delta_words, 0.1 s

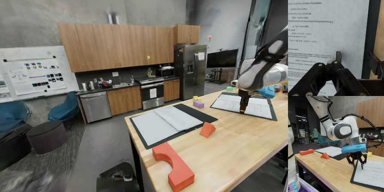R 627 351 599, 16 98 15, -71 22 -67, 45. Camera 369, -3 30 95, 100 10 0

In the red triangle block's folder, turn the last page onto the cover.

R left 3 up 1 away 4 tipaway 0 close 1
